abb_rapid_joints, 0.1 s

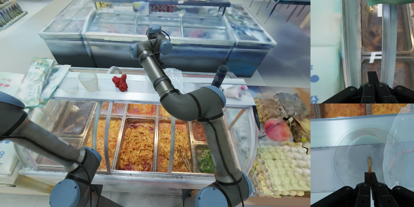R joints -62 -140 -32 -99 90 31, 775 -30 704, -1 0 -100, -5 -100 0, 4. L joints -12 -117 -99 -48 63 76, 375 870 562, 45 0 -89, 0 -100 0, 1. Camera -66 -61 1406, 62 1 -78, 4 -100 2
T_ROB_R: MoveAbsJ [-61.6,-139.7,-31.9,-98.5,90.3,30.6], vmax, fine, tool0;
T_ROB_R: g_MoveTo 3.5;
T_ROB_L: MoveAbsJ [-12.0,-116.8,-98.9,-48.0,63.5,75.6], vmax, fine, tool0;
T_ROB_L: g_MoveTo 0.6;

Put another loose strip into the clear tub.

T_ROB_R: MoveAbsJ [-62.1,-141.9,-28.2,-100.1,90.2,30.1], vmax, fine, tool0;
T_ROB_R: g_MoveTo 4.1;
T_ROB_L: g_MoveTo 0.1;
